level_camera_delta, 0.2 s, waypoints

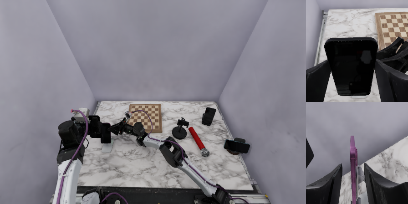R -287 732 477, -93 -28 23, 2 58 82, 37. L -343 599 425, 2 24 97, 100 0 -2, 71. Camera 884, 0 71 70, 100 1 0

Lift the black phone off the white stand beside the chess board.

R492506499498502497501 L500500500500500499484
